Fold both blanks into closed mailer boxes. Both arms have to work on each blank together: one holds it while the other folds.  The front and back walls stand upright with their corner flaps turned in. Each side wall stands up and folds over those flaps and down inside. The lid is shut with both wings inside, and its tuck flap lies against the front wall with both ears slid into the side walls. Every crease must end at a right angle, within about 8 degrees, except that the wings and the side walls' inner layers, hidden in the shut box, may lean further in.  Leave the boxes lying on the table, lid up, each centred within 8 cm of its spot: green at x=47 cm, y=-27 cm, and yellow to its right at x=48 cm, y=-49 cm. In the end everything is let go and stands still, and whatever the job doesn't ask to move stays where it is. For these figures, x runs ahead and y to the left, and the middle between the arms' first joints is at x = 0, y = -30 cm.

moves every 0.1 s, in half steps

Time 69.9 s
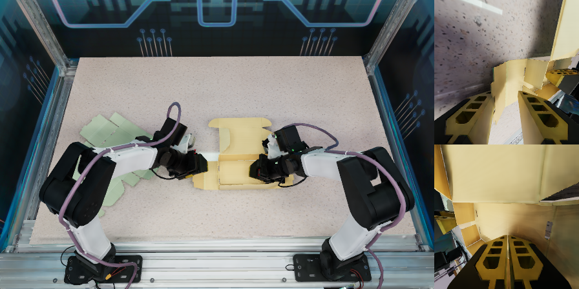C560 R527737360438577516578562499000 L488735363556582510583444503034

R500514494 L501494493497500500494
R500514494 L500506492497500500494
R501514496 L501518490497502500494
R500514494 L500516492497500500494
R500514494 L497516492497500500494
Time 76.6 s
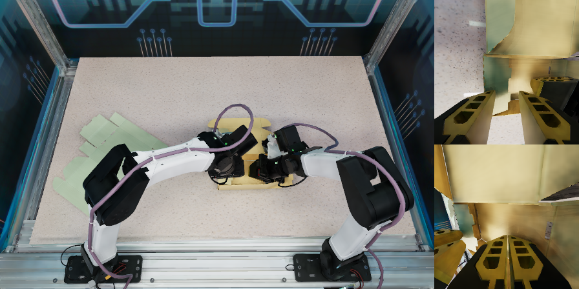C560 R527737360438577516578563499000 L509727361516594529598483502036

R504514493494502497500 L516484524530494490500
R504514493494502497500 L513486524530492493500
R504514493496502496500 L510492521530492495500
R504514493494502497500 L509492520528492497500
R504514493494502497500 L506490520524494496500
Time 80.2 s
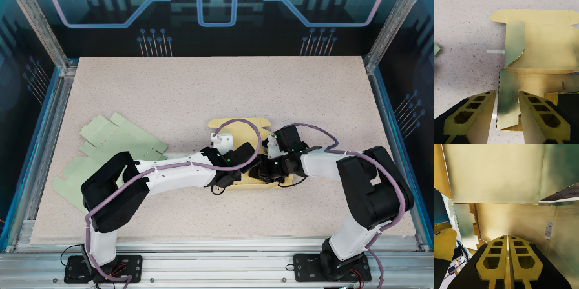C560 R527737360438577516577563499000 L503725365499582557600500503036

R504514493496502496500 L491502497
R504514493496502496500
R504514493496502496500
R504514493496502496500
R504514493494502497500
R504514493496502496500
R504514493494502497500
R504514493494502497500
R504514493496502496500 L500508503
R504514493494502497500 L497520503
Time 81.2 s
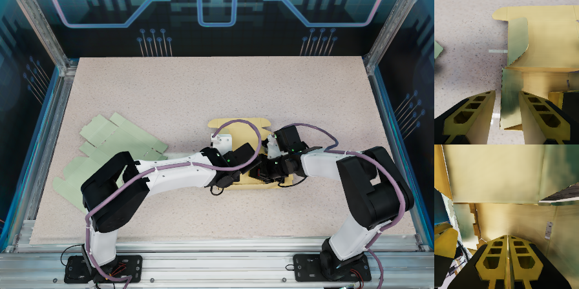C560 R527737360438577516577563499000 L502725364497583556600502502036

R504514493494502497500 L497530503
R504514493494502497500 L501534501
R504514493494502497500 L509532506
R504514493496502496500 L511526508
R504514493496502496500 L509530508501498496495
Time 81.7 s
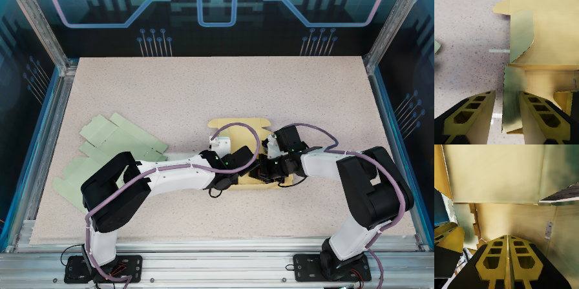C560 R527737360438577516577563499000 L501728364497583556600502502035

R504514493494502497500 L506536506501500499495
R504514493494502497500 L504540504501500499494
R506514491493502496500 L501540504500500500494
R504514493494502497500 L501538504500500500494
R504514493496502496500 L503534506500500500494
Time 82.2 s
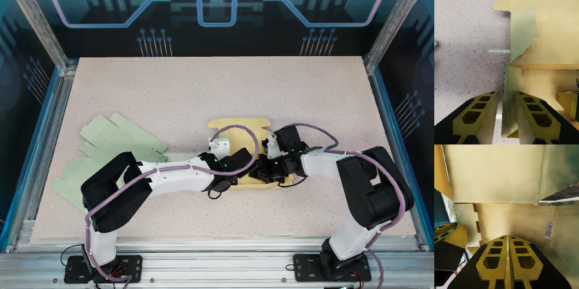C560 R527737360438577516577563499000 L501729364498582557600501502024

R504514493496502496500 L501532504500500500494
R504514493496502496500 L503530506499500501494
R504514493496502496500 L503528506499500501494
R504514493494502497500 L503528506499500501494
R504514493494502497500 L503528506499500501494
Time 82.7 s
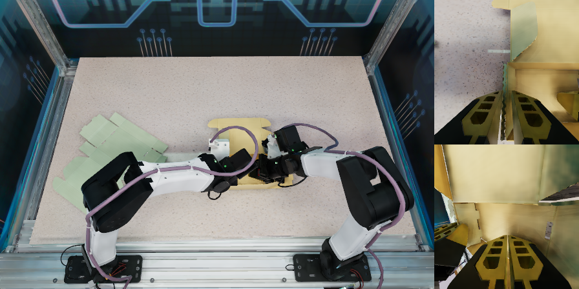C560 R527737360438577516577563499000 L501730364498582557600501502013

R504514493496502496500 L501524504499500501495
R504514493496502496500 L500518503499498501495
R504514493494502497500 L499508501
R504514493494502497500 L499504501
R504514493494502497500 L501504501
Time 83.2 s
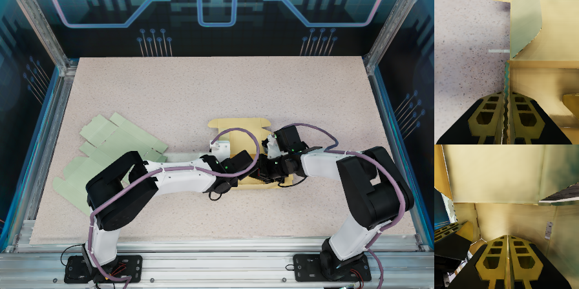C560 R527737360438577516578563499000 L501733364497582557600502502007

R504514493496502496500
R504514493496502496500
R504514493494502497500
R506514491493502496500
R506514491493502496500
R504514493496502496500
R504514493496502496500
R504514493496502496500
R504514493496502496500
R504514493496502496500
R504514493496502496500
R504514493496502496500
R504514493494502497500
R504514493494502497500
R504492493496502496500
R504470493494502497500
R531460500496498482500
R557450505495494468500
R550452507498494473500
R552456509503494477500
R548458511507496482500
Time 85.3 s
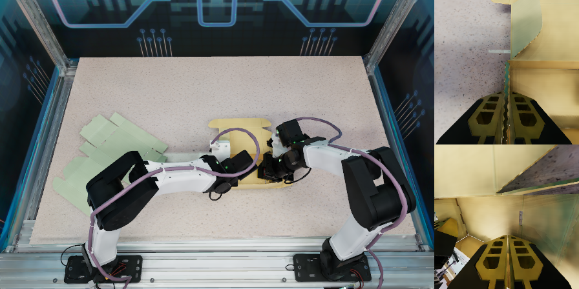C560 R535737358453588509588548498000 L501733364497582557600502502007

R547460515510496482500
R544462518511498483500
R530462521511500489500
R521470521511500491500
R517476522511502494500
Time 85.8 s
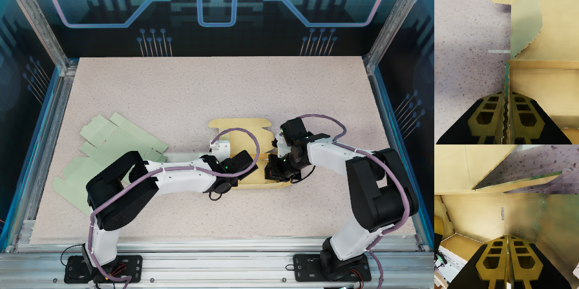C560 R541737358461592508592539501000 L501733364497582557600502502007

R517482522511502494500
R517486522511504494500
R519488521510504493500
R519494521508506494500
R517500522508506494500
R517500522508506494500
R517500522508506494500
R519502521508506494500
R520502520508506494500
R520502520508506494500
R520502520508506494500
R519502518508506494500
R519502518508506494500
R520502520508506494500
R519502518508506494500
R520502520508506494500
R520502520508506494500
R519502518508506494500
R519502518508506494500
R520502520508506494500
R520502520508506494500
R517472520508506494508
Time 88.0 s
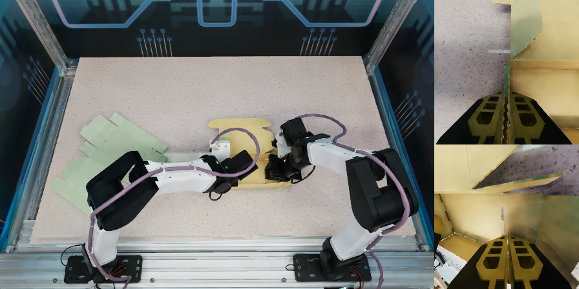C560 R541737358461592508592539502000 L501733364497582557600502502006

R514442520508506494508
R510406521510506496528
R504374521508506500523
R496364499513504510536
R493374473517504517524
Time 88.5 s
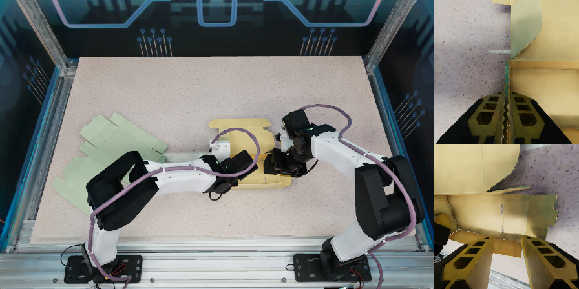C560 R545727358468594509595532501046 L501733364497582557600502502006

R493402462514504517513
R487432451511504517523
R478454451507506515523
R475462451509506514512
R473456465511506517500
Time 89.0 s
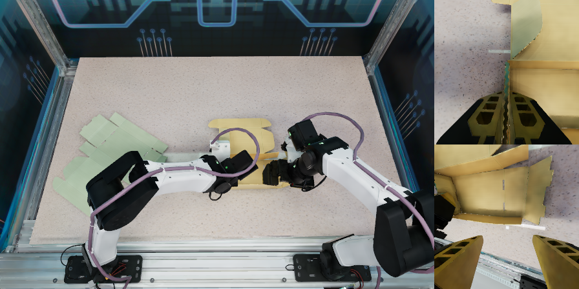C560 R546723347468594510595532501074 L501733364497582557600502502006

R473454485513506518500
R470458496511506517511
R465462499511506517511
R463464500511504517506
R463462503513506518500
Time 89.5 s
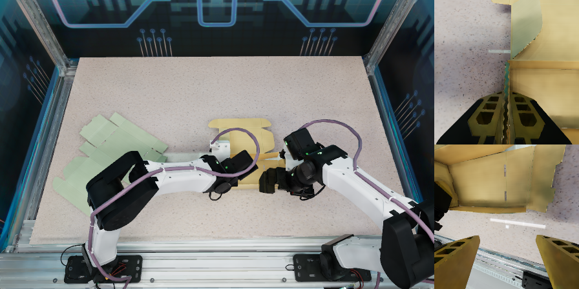C560 R544723341469595509595531500085 L501733364497582557600502502006

R463460506513506518500
R462460507514506520500
R462460513516504521500
R465456519516504521500
R465454524519504521500
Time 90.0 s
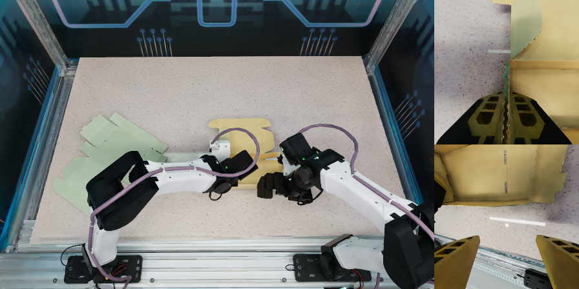C560 R543725338470595507595530499085 L501733364497582557600502502006

R465452527519504521500
R466452529520504522500
R466452529519504524500
R466452529519504524500
R471456527517502520500
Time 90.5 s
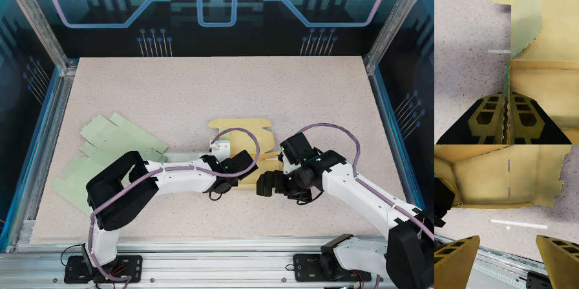C560 R542722339468594513594533499085 L501733364497582557600502502006

R475468517510500515500
R480478512506500511500
R486482509503498508500
R490484507503498506500
R494488506
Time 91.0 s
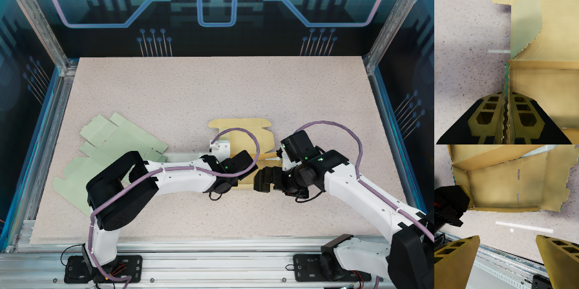C560 R539719341462591516592538500085 L501733364497582557600502502006

R499496501
hold
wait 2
R496518499507504499500
R490532499514506497500
R489544497516508496500
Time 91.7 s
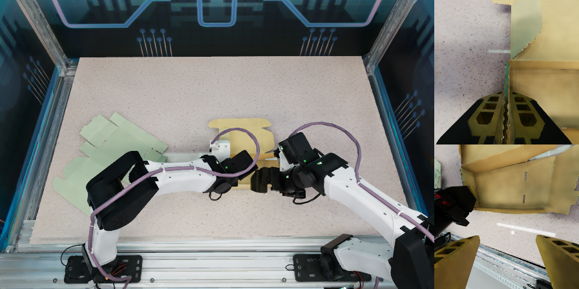C560 R537719341460590518591540502085 L501733364497582557600502502006

R497552500514510491500
R502544510514514491500
R504534513513512493500
R507530515513512493500
R509528517511512491500
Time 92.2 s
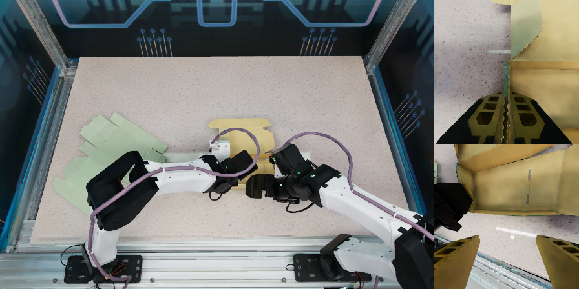C560 R534724341461588525592540503085 L501733364497582557600502502006

R510532515511510491500
R511532517510510490500
R514534514507510490500
R514532508504508490500
R516532504500506489500
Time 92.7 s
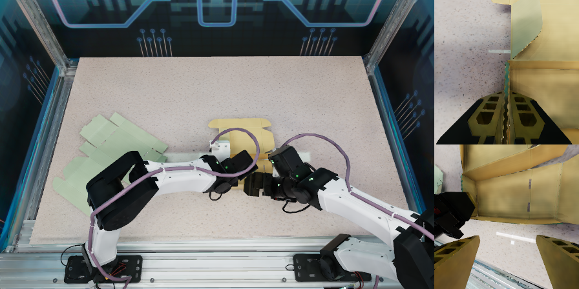C560 R533725344461586533592540504085 L501733364497582557600502502006

R517534500497506489500
R517534497497506489500
R517532497498506490500
R517530497498504490500
R516526496497504492500
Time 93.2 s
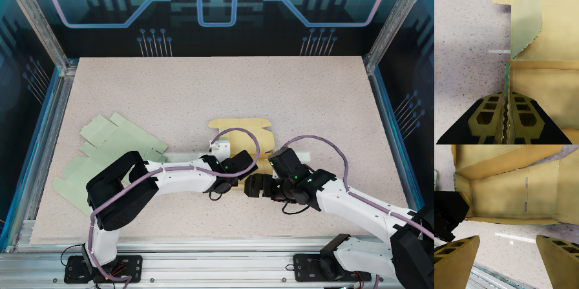C560 R534727343464587533593537502085 L501733364497582557600502502006

R510516498497502494500
R506506500
hold
hold
hold
R502502513
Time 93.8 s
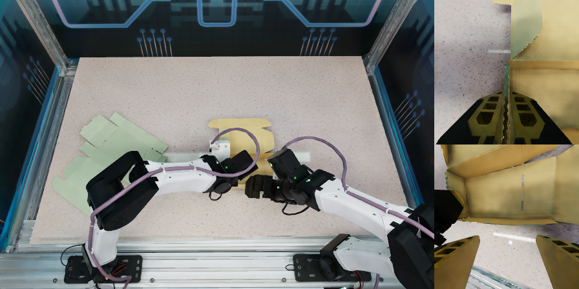C560 R535729343466588532593536501085 L501733364497582557600502502006

R500502525
R498498540496498501500
R493486552496494507500
R482470561490488513495
R475466554486484517495
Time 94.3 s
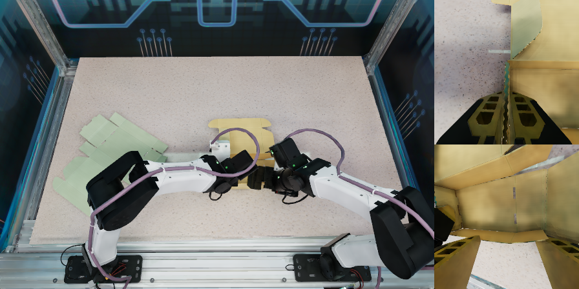C560 R537730352468590529594535496082 L501733365497582557600502502006

R476472536482480516494
R479482513475478512495
R480488497472478509500
R480490495470480507500
R482490490472480509500
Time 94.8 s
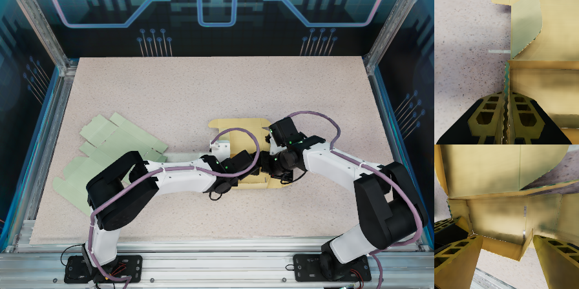C560 R534729358462591519592539499076 L501733365497582557600502502006

R483490489476484507500
R483490489483488506500
R487486487486492506500
R489486489489492506500
R490486487490492504500
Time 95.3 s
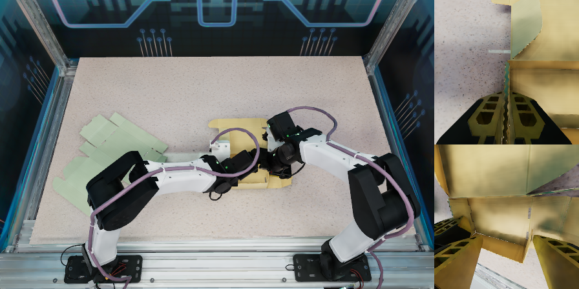C560 R532729359461591512592540500076 L501733365497582557600502502006

R491488489492492506500
R493488487492494506500
R493488487492494506500
R494490489493494504500
R497494492494496503500
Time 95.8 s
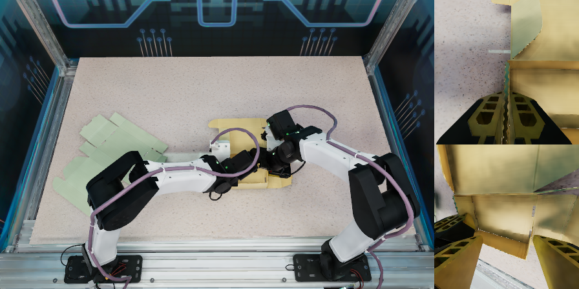C560 R531727359458590509591542502076 L501733365497582557600502502006

R500498494
R501502496
hold
hold
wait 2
R523480511
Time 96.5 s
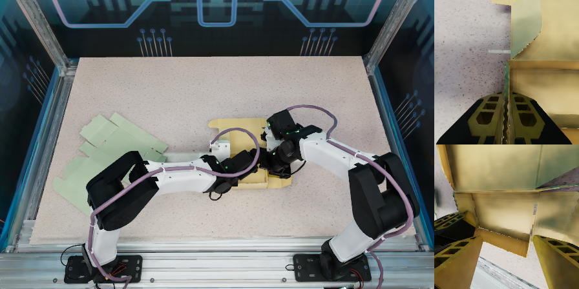C560 R531727358458590507591542501076 L501733365497582557600502502006

R544462518500502503500
R557452536499500510495
R556450543499496516495
R549456542497492520494
R536474546493488521494
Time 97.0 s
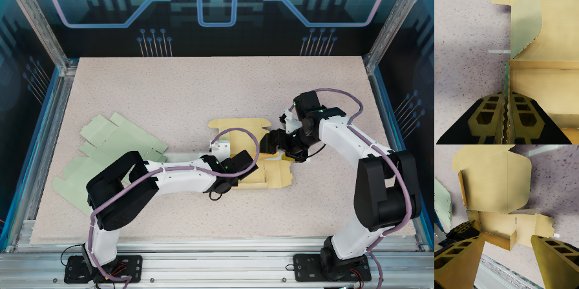C560 R542719368453588511588548498070 L501733365497582557600502502006

R527488546492486523494
R517494545492486523494
R512496531493488518494
R502494524496490516500
R496494518496492513500
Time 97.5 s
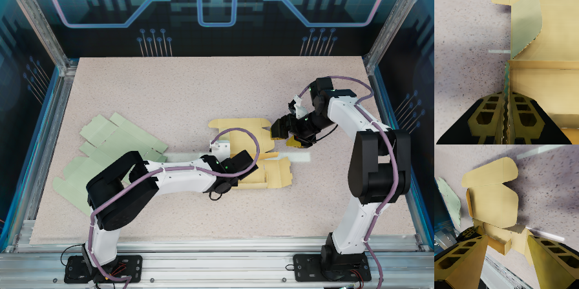C560 R549718380444582506583556500060 L501733365497582557600502502006

R493496518496494513500
R493498516496496510500
R494500511494498509500
R494500509496498507500
R497500509496498507500
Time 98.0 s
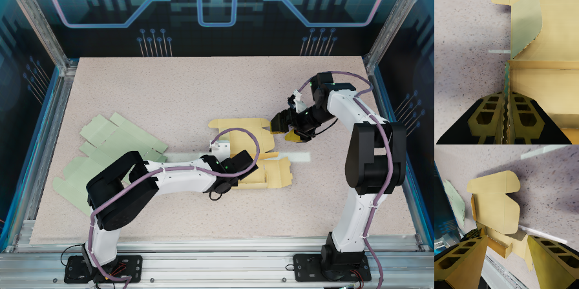C560 R548718385440580505580560501060 L501733365497582557600502502006

R497500509496498507500
R497500509496498507500
R494500503497498506500
R494500497496498504500
R494500494
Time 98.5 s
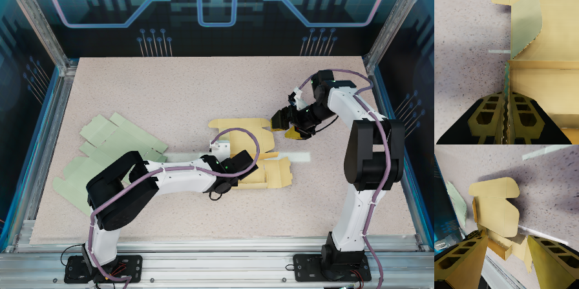C560 R549718387438579505579562501060 L501733365497582557600502502006

R494500494
R496502493
R496502493
R496502493
R496500496
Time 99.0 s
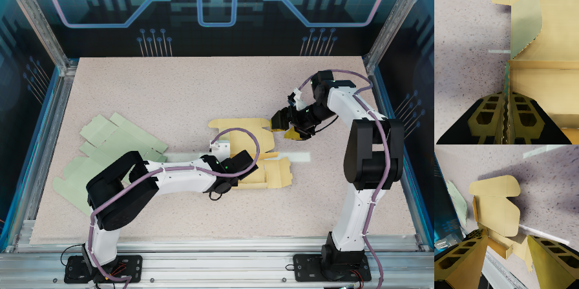C560 R548718387438578504578562501060 L501733365497582557600502502006

hold
hold
hold
hold
R496520504496502501500
R494538509492502503500
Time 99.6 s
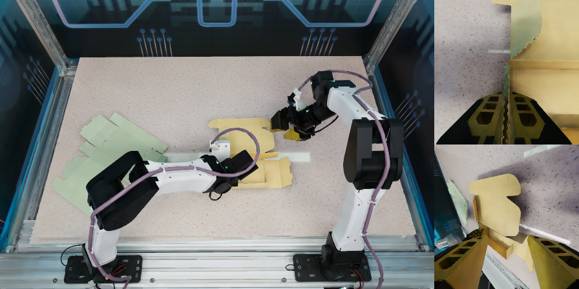C560 R548719386437578502578563500060 L501733365497582557600502502006

R490552507493502504500
R489552509
R490536510
R485526507
R480524503
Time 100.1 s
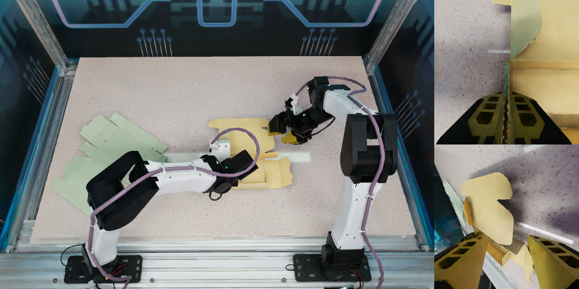C560 R548725387436577500577564498060 L501733365497582557600502502006

R477522500
R475520497500502500495
R475518500500504500495
R476516499
R476516499
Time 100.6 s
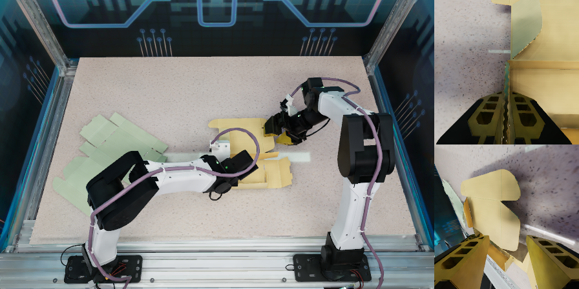C560 R544727387436577500577564498055 L501733365497582557600502502006

R480514497
R487514499
R493512499
R494512500
R496512499
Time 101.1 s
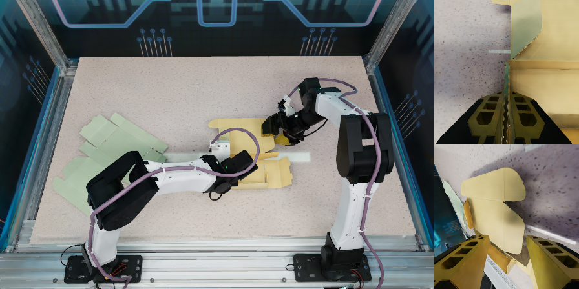C560 R542727387436577500577564497055 L501733365497582557600502502006

R496512499
R496508499
R496502501
hold
hold
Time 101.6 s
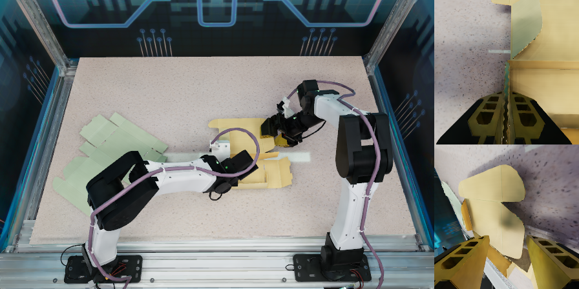C560 R541729387436576501576564496055 L501733365497582557600502502006

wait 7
R501492499
R500488500
R497486500501498499495
R494484503501498499495
R482476502501498493494
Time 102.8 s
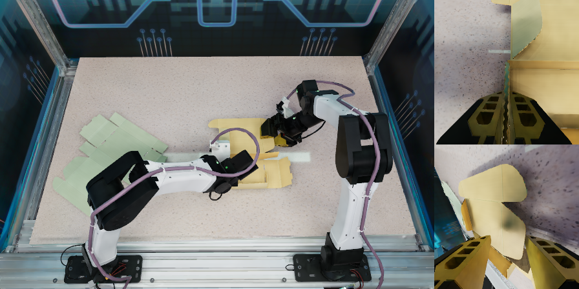C560 R541729387436577501577564497050 L501733365497582557600502502006

R472470503501500487494
R477470506503500489494
R485462510503502477494
R494456511504502467500
R493452513505502458500
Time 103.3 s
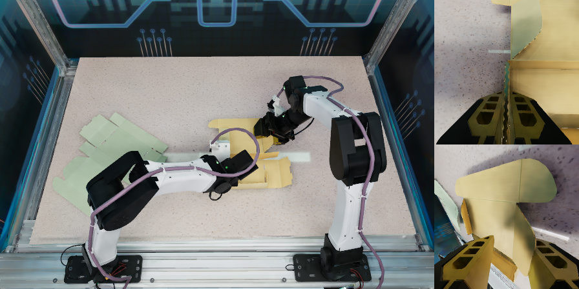C560 R535727387445583499583555499041 L501733365497582557600501503006

R487456504505502452500
R493466499501504453500
R500474497500504458500
R501478499498504470500
R503488497497504477500
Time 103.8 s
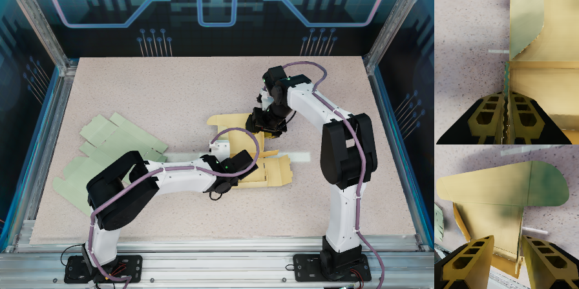C560 R532723388465594502594535501041 L501733365497582557600501504006

R503496497496504482500
R503498497497504486500
R504500499496502490500
R506502500496502493500
R509502503496502493500
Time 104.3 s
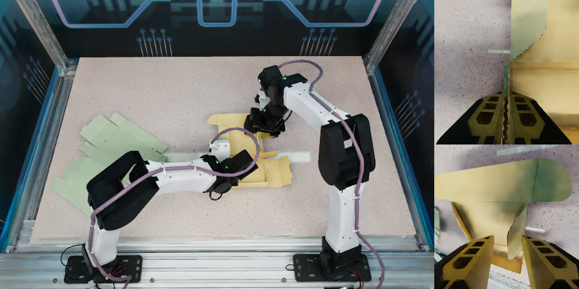C560 R531722387470595502595530501041 L501733365497582557600501504006

R509502503496502493500
R507504504497502494500
R507510499496502496500
R506512497
R503506497
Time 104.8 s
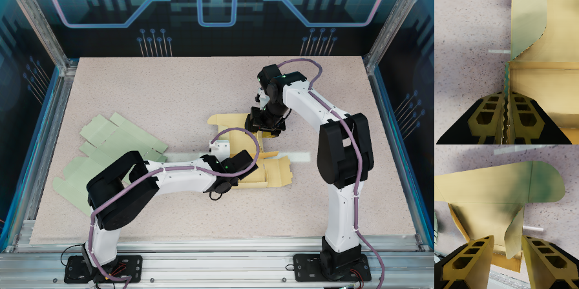C560 R532722387473596501596527500041 L501733365497582557600501504006

hold
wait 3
R504472499504498504500 L500502497
R510446496509498508500
R508434494510498510500
R506422497510498513500 L500502497
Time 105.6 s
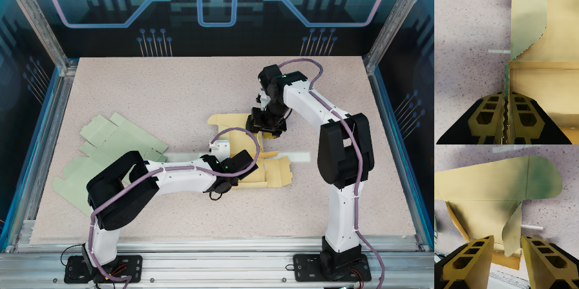C560 R533721387473596500596527499041 L501733365497582557600501504006

R508422497510496518500 L500502497
R511428497510496524500
R538444493509496531500
R561456487509494534500 L500502497
R569468481507494535500
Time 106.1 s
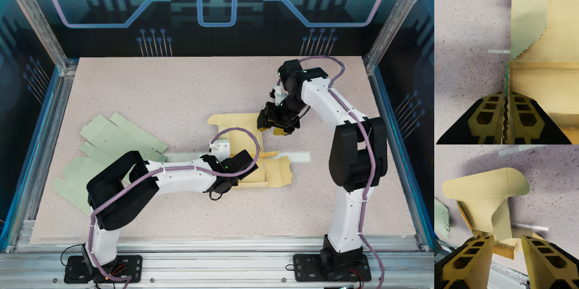C560 R542716386463593501593537495041 L501733365497582557600501504006

R558494481510492538495
R538516481513488541495 L500502497
R520518486516486538494
R499520501520488534494
R485518513523490528494 L500502497
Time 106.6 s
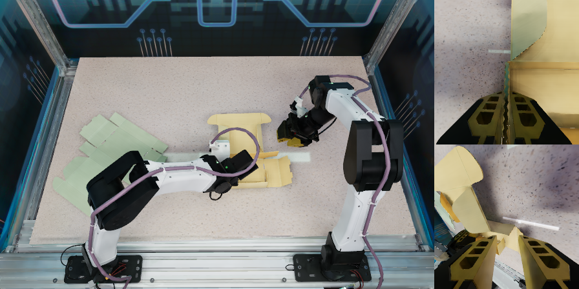C560 R552723381449586498586551493031 L501733365497582557600501504006

R479518513521490524494
R477520512519492518494
R476518513516494515494
R476520510513496513494
R475520509511496511494 L500502497
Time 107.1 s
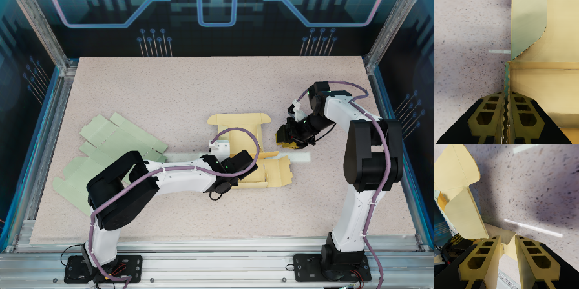C560 R551727382445584501584555497020 L501733365497582557600501504006

R477520506509496511494 L500502497
R476518504506496511494 L500502497
R475516500504496510494 L500502497
R473518496504498510495 L500502497
R474516495504498510495 L500502497
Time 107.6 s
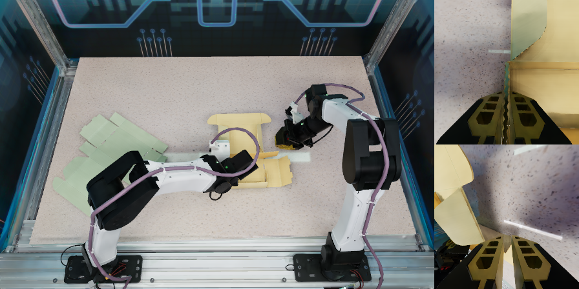C560 R549731382445584502584555498008 L501733365497582557600501504006

R479510496504498510495 L500502497
R482504502504498510495 L500502497
R483502503504498510500 L500502497
R483502500504498510500 L500502497
R483500500504498510500 L500502497
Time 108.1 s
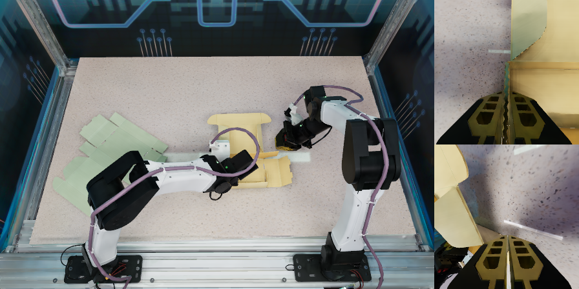C560 R549731382445583503583555498000 L501733365497582557600501504006

R483502500504498510507
R486500500503498508500 L500502497
R490498502503498506500 L500502497
R494498500
hold
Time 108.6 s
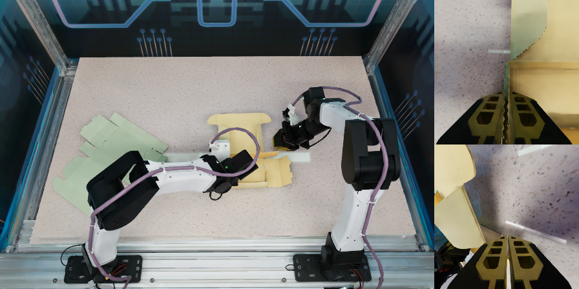C560 R547732382442581503581558500000 L501733365497582557600501504006

hold
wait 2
L500502497
R497498486 L500502497
R494496469
R493492465
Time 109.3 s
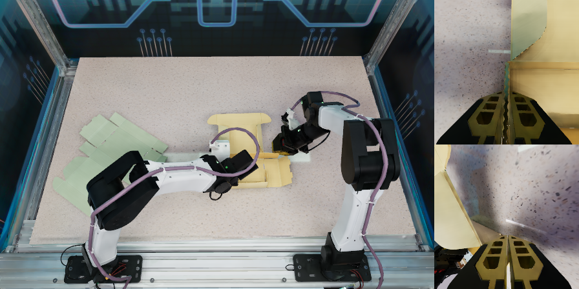C560 R546735378442581500581558498000 L501733365497582557600501504006

R495476473
R497464480513502501500
R498464476513502501500 L500502497
R498468476510502501500
R494472480508500500500
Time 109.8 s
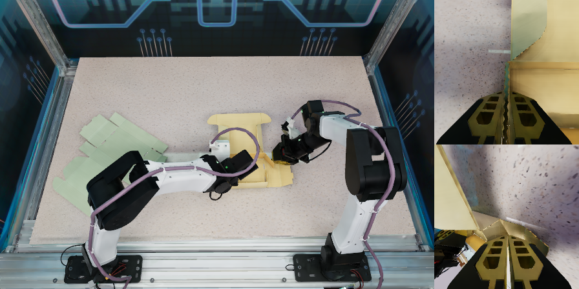C560 R546734371442581500581558498000 L501733365497582557600501504006

R493476485508500500500
R491476486508500500500 L500502497
R494476492510502501500 L500502497
R494476497510502501500
R493478499510502501500
